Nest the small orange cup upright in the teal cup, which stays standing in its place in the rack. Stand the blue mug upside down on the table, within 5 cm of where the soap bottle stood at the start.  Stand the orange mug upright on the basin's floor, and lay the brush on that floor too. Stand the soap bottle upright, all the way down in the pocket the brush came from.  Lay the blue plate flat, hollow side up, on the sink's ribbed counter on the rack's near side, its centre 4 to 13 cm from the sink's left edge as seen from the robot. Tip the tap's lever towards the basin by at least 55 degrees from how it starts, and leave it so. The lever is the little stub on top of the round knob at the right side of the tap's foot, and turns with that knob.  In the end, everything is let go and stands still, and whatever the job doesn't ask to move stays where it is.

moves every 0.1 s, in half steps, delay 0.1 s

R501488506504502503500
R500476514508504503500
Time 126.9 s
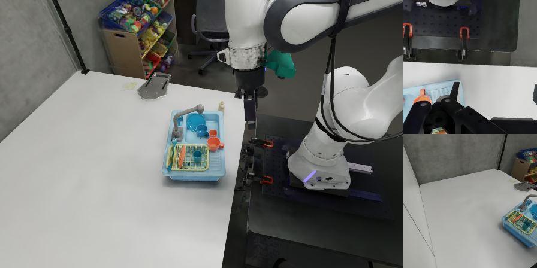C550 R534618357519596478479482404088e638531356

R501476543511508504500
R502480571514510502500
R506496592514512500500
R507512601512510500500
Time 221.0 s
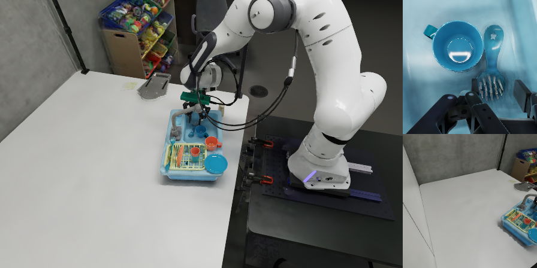C550 R487712443488594468404498528048e552560413

R504496499
R502496500
R502496500
R502496500
R500496498
R500494498
R500496498
R500496498
hold
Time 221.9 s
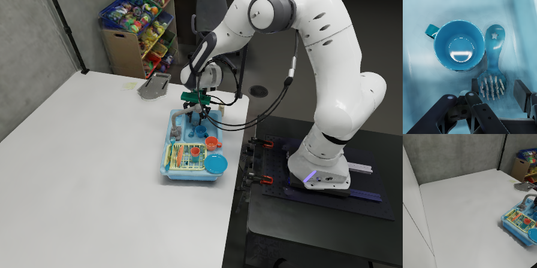C550 R488711443489594468404498527048e552559412

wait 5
R509484494498500498500
R517468487495500495500
R512448492496500497500
R502432500498502498500
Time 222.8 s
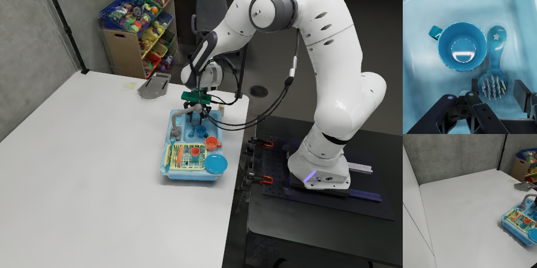C550 R489709443489594468404498527048e553557411

R509434508500514498500
R522444512501524494500
R542456514499536492500
R554464518500544490500
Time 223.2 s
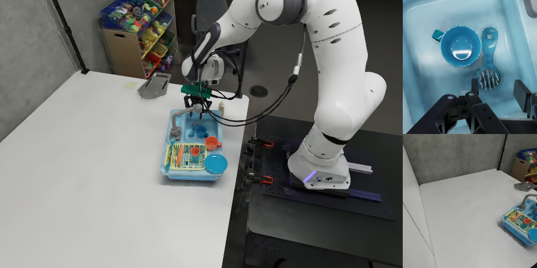C550 R490701446487595471407498536048e556552408

R559468523501550492500
R558468527503552492500
R556470526503554492500
R554470526503554492500
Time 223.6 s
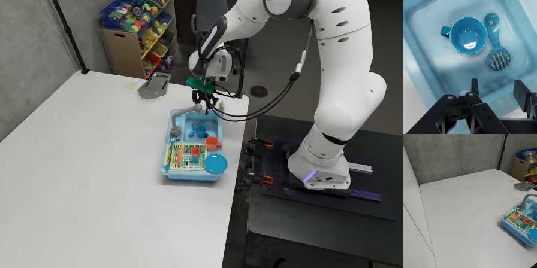C550 R498697449484595474416501555048e559547406

R548474525503554494500
R544476524503554494500
R541480523503554494500
R539484523503554494500
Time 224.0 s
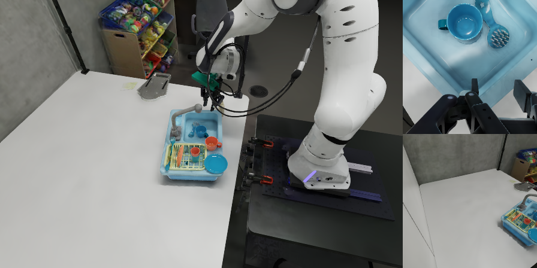C550 R506694454481596481437502577048e563543403

R535488522503554494500
R531490522503554494500
R526492523503554494500
R522494522505554497500
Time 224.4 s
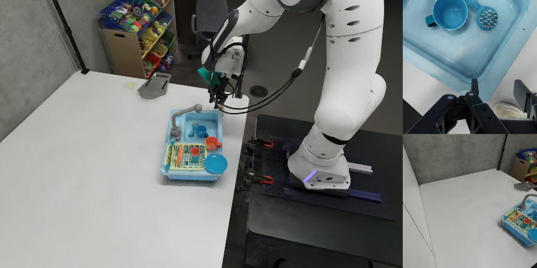C550 R512692458479597488460503591048e564541402

R519498522505554497505
R517500521505554497505
R515502521505554497505
R513502521504554499500
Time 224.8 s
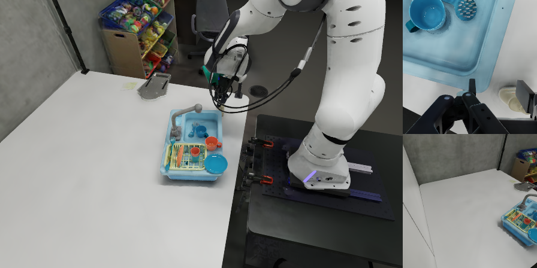C550 R516693461479598495482501598054e564540401

R511502520502554498500
R511504520502554498500
R508506522502554500500
R506510521502554500500
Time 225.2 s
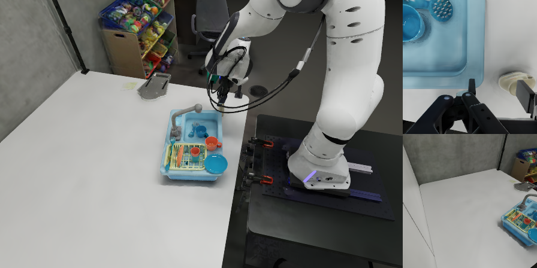C550 R519693464479598503510499600054e563540400

R504512521502554500500
R504516523502554500500
R504520523502554500500
R504524523502554500500
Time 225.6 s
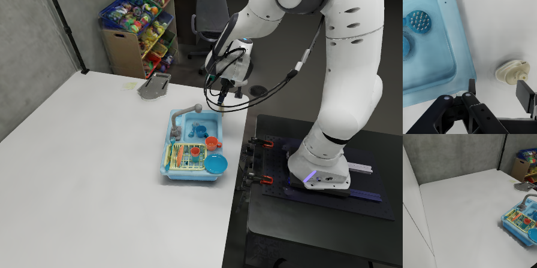C550 R522693467480598510539499592054e562540399

R502526523500554500500
R500526522500554500500
R498526524500552500505
R495526526502552500505
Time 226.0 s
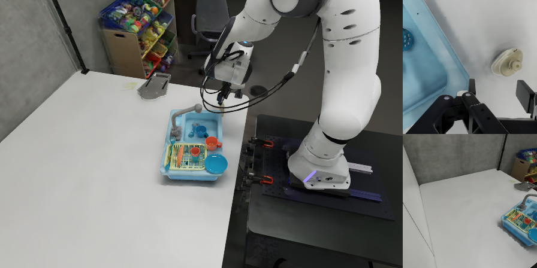C550 R525695468484598514563499578055e559542398

R493526529502554502505
R492528531504554503500
R490528531504554503500
R490530531504552503500
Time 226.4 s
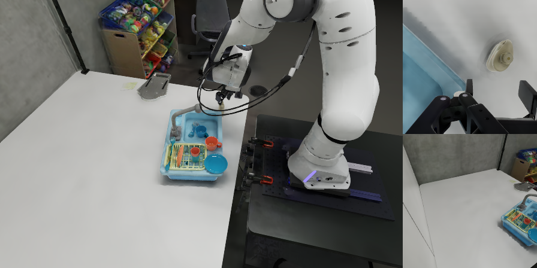C550 R527697469487597519581500558060e555544397

R487526528504536503500
R487524528504532503500
R487524528504532503500
R489524528503532505500
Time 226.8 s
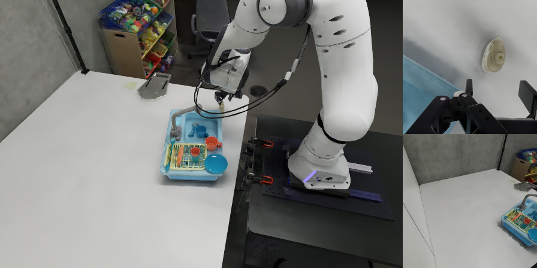C550 R527698470490597521590500544060e552546397

R487524526506530503500
R486524524504524503500
R482524521504520503500
R480522519504514503500
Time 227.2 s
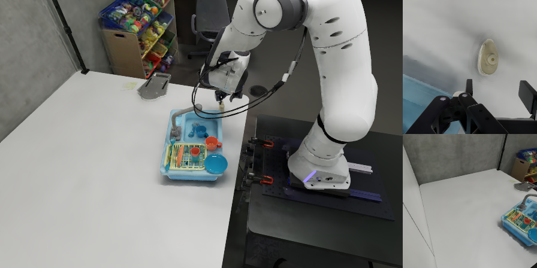C550 R529700471492597524595501530060e550548397

R480518519504508501500
R480516519
R479514517
R479514517
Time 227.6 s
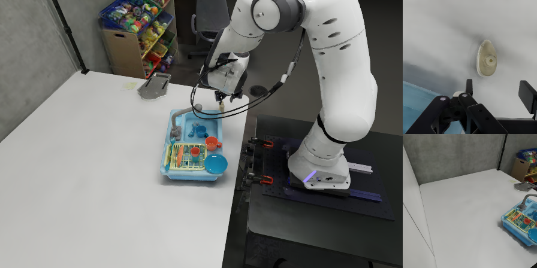C550 R529700472492597524596501527060e549549397

R481514517
R483514513
R488512510
R493508505
